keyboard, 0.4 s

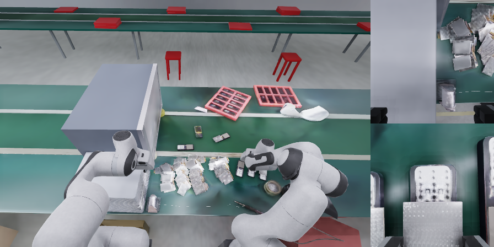R 488 1096 593, 0 100 0, -93 0 38, 49. L -250 830 421, 1 100 -3, 100 -1 -2, 78. Camera 1131, 0 74 67, 100 -1 0

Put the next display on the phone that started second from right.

R> f8 w2 x3
